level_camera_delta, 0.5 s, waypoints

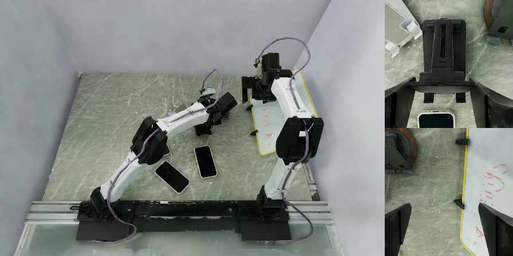R 313 790 640, -2 88 48, 100 1 4, 87. L 98 875 579, -12 77 62, 98 2 17, 70. Camera 965, 4 85 52, 100 -5 0

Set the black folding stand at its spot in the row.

R500500500500500500500 L470402510508503490459
